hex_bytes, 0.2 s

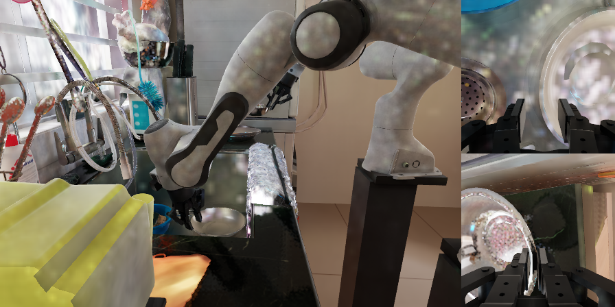R 174 184 1306, -46 88 9, 87 47 -17, 8. L -114 463 814, 22 95 25, 64 -33 70, 30. Camera 296, 0 29 96, 100 0 0

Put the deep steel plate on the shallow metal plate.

800800800800800800FFF80F811896800800800A55
